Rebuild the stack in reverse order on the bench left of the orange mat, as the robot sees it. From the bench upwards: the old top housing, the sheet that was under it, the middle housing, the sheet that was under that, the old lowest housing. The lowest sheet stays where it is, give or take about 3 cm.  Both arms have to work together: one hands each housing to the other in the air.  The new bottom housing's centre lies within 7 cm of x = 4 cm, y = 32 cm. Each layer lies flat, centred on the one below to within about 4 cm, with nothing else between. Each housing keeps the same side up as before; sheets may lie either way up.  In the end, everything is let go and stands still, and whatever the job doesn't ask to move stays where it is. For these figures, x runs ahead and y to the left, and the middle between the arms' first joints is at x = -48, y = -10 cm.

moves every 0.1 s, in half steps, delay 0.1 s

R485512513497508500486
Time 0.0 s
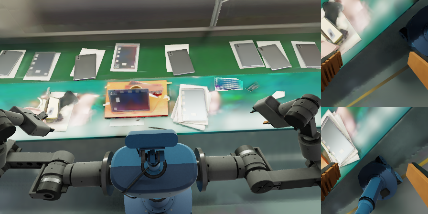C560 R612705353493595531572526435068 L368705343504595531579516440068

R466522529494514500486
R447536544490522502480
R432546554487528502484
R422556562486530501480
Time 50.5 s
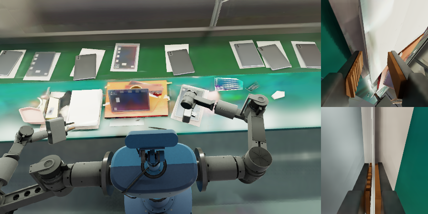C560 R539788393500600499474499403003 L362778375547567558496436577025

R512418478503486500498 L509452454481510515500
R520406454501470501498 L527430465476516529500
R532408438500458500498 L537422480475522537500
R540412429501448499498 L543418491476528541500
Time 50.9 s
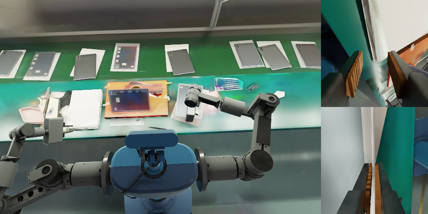C560 R541773387500600499486499401003 L365769367543579544506448585025

R541420431500446500498 L556420494479534541500
R539424436500448500498 L565420497482536538500
R530434446500448500498 L572428498487542532500
R522438455501448501498 L582434496491548527500
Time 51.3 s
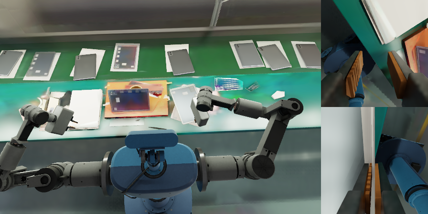C560 R549754371501600499532499405003 L379750364524595519542472586025

R508448461501448501498 L588442496494550522500
R499454472500446500498 L593446498497552516500
R482464481500446500498 L595450497498552514500
R470472486500446500498 L595452497498552514500
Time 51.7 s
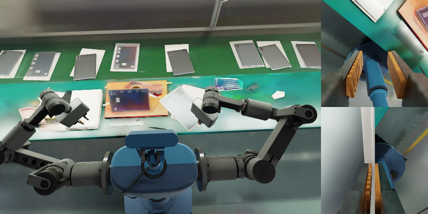C560 R551743363500600499567499426003 L398738364514599509574483565025

R454478494500446500498 L595450497496554513500
R446484500500446500498 L595450497496554513500
R438486503501446499498 L600454497499552513500
R431484505501446501498 L607458495499550513500
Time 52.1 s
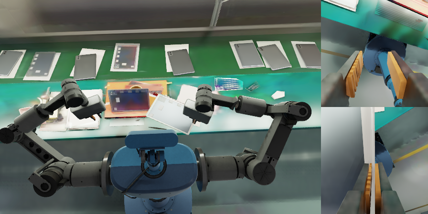C560 R543739363500600499589499455003 L415729364508600503593491536025

R428486505500448500498 L619472494498538511500
R432488506500454500498 L623488493499526507500
R445492504500464500498 L617504493499516504500
R458494502500474500498 L610516495
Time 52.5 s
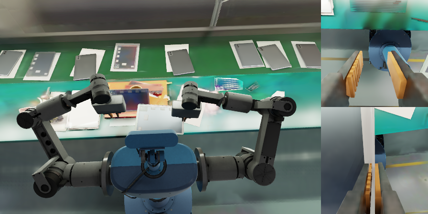C560 R527736364500600500600500495003 L443722363501600501600499506025

R477498501500488500498 L583516495
R494500500 L559512494
L528506499
L507504498
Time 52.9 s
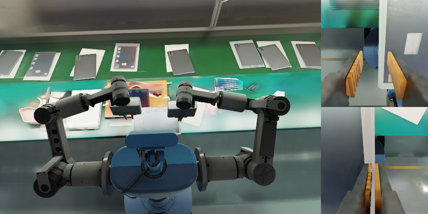C560 R523735364500600500600500504003 L459725361500600500600500504025

hold
hold
L501514499
L503528497
L503540497
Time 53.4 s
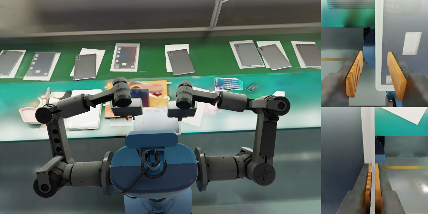C560 R523735364500600500600500504003 L459727361500600500600500505025

L503546497500498500500
L503538497
L503528497
L501516499500500500474
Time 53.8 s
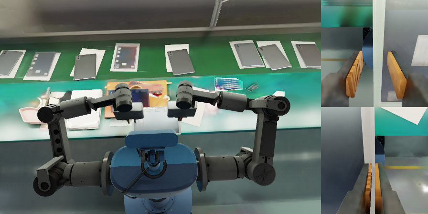C560 R523735364500600500600500504003 L460735361500600500600500506025

L501504499500500500474
hold
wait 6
R500500500500500500516
R500500500500500500516
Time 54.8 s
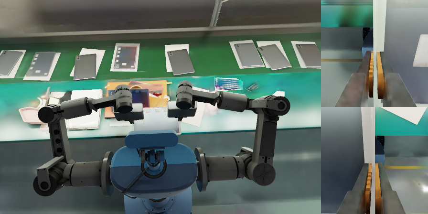C560 R523736364500600500600500504007 L460737361500600500600500506003

R500500500501500499506
hold
hold
hold
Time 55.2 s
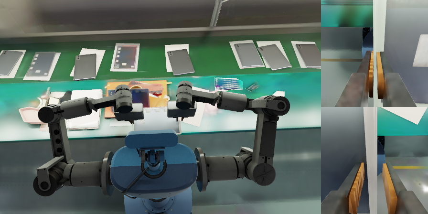C560 R523736364500600500600500504018 L460737361500600500600500506003

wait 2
R501474499
R503448500
R544448499 L472498499500494500498
R586456497 L445496498500490500498
R602466498 L412492499500484500498
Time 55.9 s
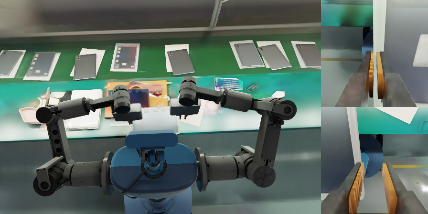C560 R529727364501600500600499504018 L457736360501600500600499508003

R603476496 L391490498500480500498
R582484499 L377488499500476500498
R559488500 L370486498501474499498
R528494499 L370486498501476499498
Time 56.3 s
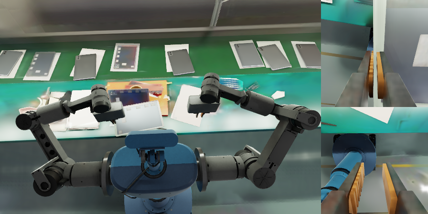C560 R548722363501600500600499504018 L433734360500600500597500523003

R507498498 L372488498500476500498
L373490500500468500498
L373492506501460499498
L393494514500452497498
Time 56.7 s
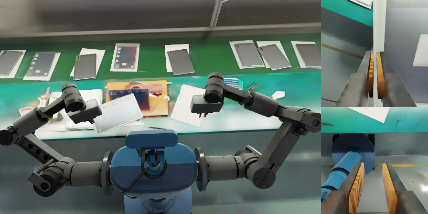C560 R550722363501600500600499503018 L405732359500600500590500544003

L410498518499444499498
L428500523500444500498
L439502526500446500498
L450506525500446500498
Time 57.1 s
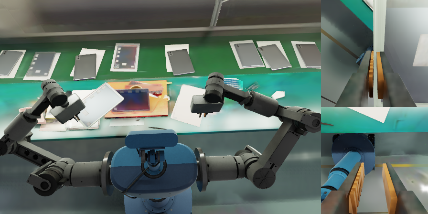C560 R550722363501600500600499504018 L387732364500600500566500575003

L455508526500446500498
L458518529500446500498
L458528529500446500498
L463558532500450500498
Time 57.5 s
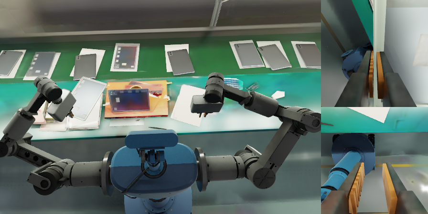C560 R550722363501600500600499504018 L377735369500600500529500596003

L466588534500452500498
L481612526500470500498
L495626520499486501498
L501622514497490500498
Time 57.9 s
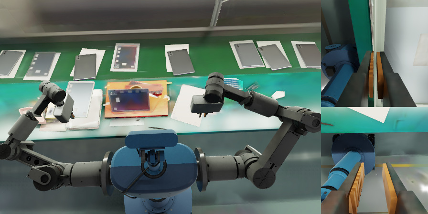C560 R550722363501600500600499504018 L372754376500600501501499600003

L502614513499492499498
L501584511
L500562508500496500498
L502530504
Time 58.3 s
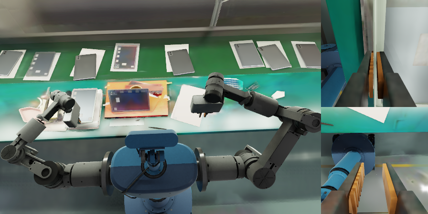C560 R550722363501600500600499504018 L372775379501600500496500600003

L500508500
hold
hold
L500508500
L500514500
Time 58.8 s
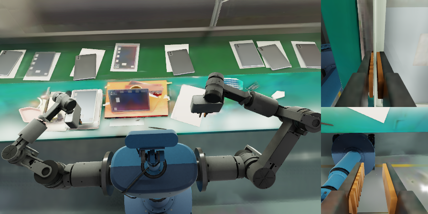C560 R550722363501600500600499504018 L372778379500600500495500600003

L500518500
L500520500
L500518500
L500516500
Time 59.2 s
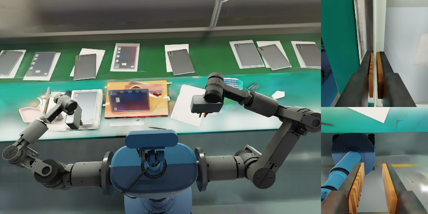C560 R550722363501600500600499504018 L372782379500600500495500600003

L500508500500500500516
L500502500500500500516
L500500500500500500506
hold
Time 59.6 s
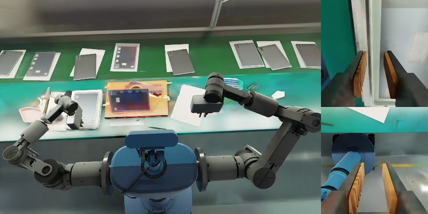C560 R550722363501600500600499504018 L372783379500600500495500600017

hold
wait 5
L500472500
L500444500
L507416477
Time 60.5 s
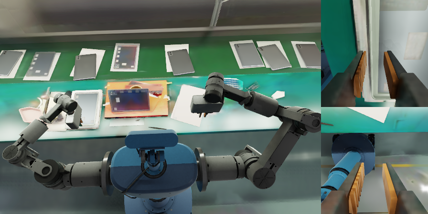C560 R550722363501600500600499504018 L372779380500600500495500600017

L515398454
L520400440
L524408432
L517432445
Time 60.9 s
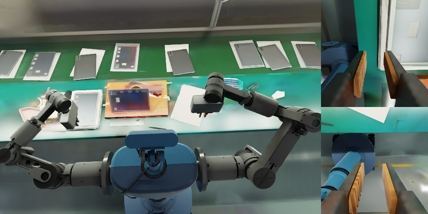C560 R550722363501600500600499504018 L376759369500600500495500600017

L511450461
L506474481
L503494494
hold
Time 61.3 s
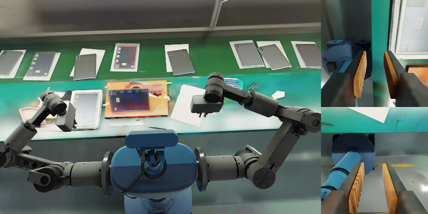C560 R550722363501600500600499504018 L378751362500600501495499600017

hold
hold
hold
hold
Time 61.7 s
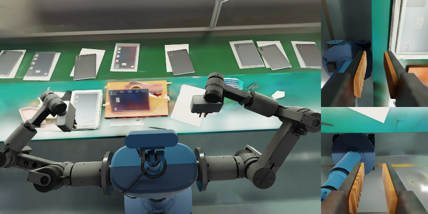C560 R550722363501600500600499504018 L378751362500600501495499600017

hold
hold
hold
hold
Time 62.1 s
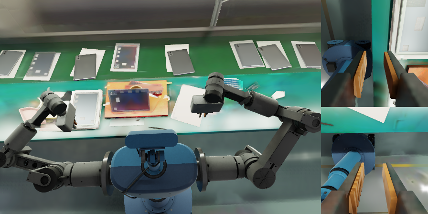C560 R550722363501600500600499504018 L378751362500600501495499600017

hold
hold
hold
hold
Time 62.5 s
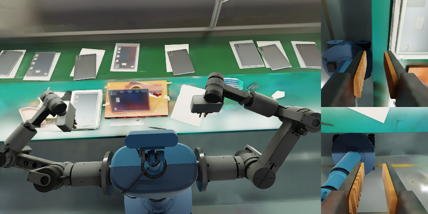C560 R550722363501600500600499504018 L378751362500600501495499600017

done
